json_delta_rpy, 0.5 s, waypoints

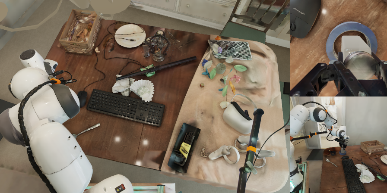R 587 361 73, 0 0 -100, -45 89 0, 44. Camera 20 -151 1130, 45 0 -89, 1 -100 1

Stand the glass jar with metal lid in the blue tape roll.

{"arm": {"position": {"x": 5.4, "y": 1.9, "z": -3.0}, "rotation": {"roll": 0.2, "pitch": -0.3, "yaw": -0.1}, "grip": 0.83}}
